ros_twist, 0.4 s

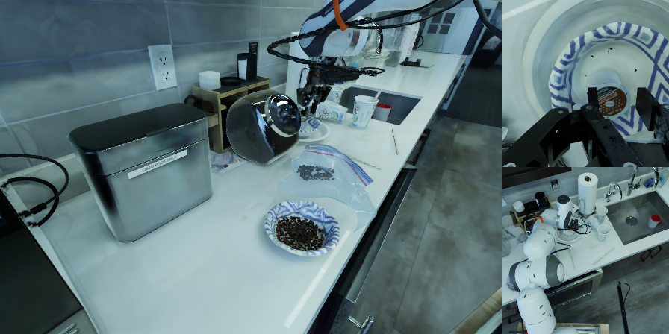R 752 -10 93, 16 0 -99, -4 100 0, 40. Camera 81 566 402, 75 -38 -54, -44 -90 1

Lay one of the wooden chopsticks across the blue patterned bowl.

twist: {linear: {x: -0.144, y: -0.019, z: 0.007}, angular: {x: -0.02, y: 0.11, z: 0.19}}
gripper: {position: 0.028}
